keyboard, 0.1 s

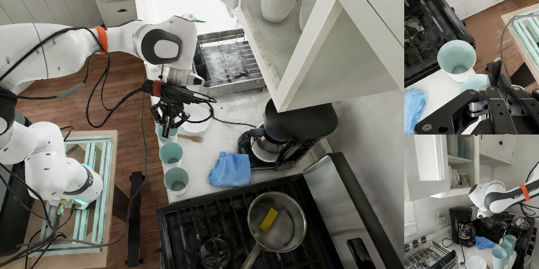R -106 755 381, -19 76 -62, -95 1 30, 9. Camera 1017, 1 89 45, 100 -1 0

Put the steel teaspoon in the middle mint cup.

> s3 x9
